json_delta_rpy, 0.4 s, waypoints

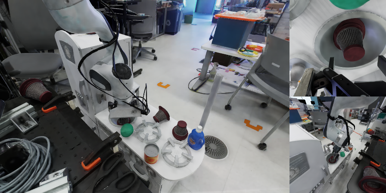R 586 162 49, 21 34 -92, -81 58 3, 78. Camera 232 -334 595, 59 56 -59, 70 -71 3

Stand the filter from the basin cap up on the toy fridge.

{"arm": {"position": {"x": -2.9, "y": -1.0, "z": 0.0}, "rotation": {"roll": -0.8, "pitch": -0.5, "yaw": -0.6}}}
